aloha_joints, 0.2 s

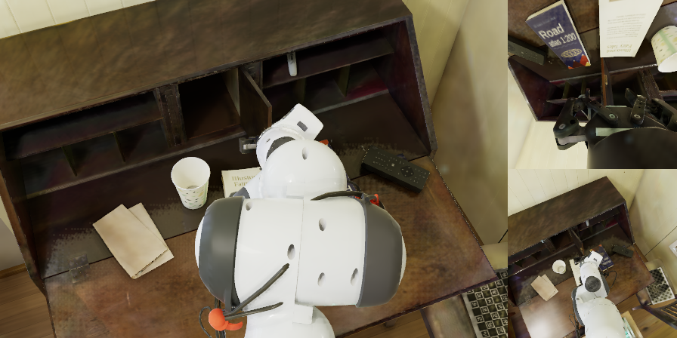R joints -35 1 10 -151 -22 197 14, 548 -188 188, 65 -18 -74, 26 97 -1, 84. Camera -158 84 1198, 53 -17 -83, -32 -95 -1
[-0.610, 0.023, 0.173, -2.643, -0.383, 3.437, 0.241, 0.96]

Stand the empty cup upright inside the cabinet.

[-0.599, -0.008, 0.201, -2.725, -0.371, 3.509, 0.218, 0.95]
